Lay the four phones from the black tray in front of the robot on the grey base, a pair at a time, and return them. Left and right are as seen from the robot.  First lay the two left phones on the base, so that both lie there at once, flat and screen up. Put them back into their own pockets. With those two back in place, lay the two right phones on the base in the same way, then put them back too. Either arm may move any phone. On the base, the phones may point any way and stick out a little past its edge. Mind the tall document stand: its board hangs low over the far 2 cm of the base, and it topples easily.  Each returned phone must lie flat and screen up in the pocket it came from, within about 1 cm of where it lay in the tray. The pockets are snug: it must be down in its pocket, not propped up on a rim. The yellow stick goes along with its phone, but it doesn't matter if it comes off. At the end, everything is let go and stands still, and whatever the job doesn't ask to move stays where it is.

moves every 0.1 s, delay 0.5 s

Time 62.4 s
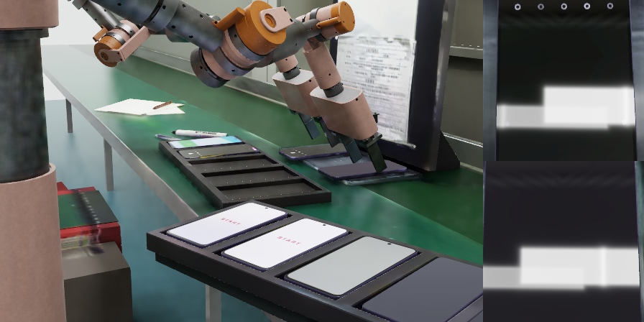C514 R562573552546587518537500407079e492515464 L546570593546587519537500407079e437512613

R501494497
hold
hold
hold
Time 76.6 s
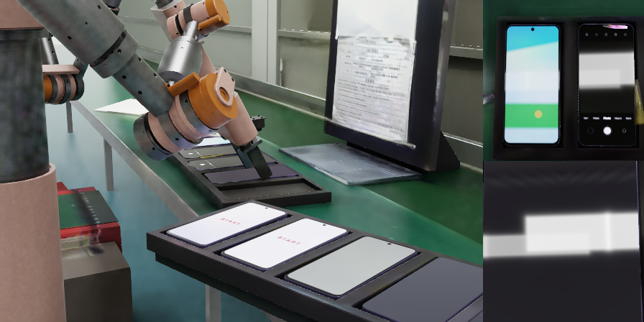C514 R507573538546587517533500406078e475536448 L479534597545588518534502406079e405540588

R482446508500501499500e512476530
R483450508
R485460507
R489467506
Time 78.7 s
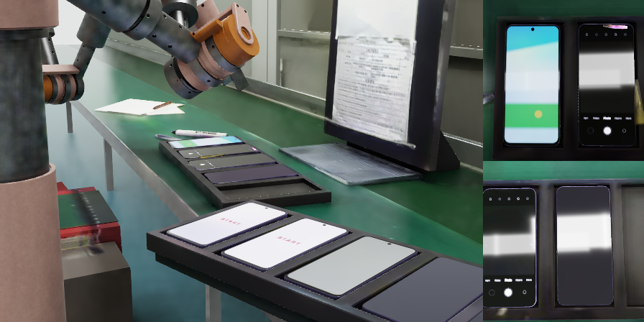C514 R497533542547587516532500405078e482519469 L479534597545588518534502406079e405540588

done
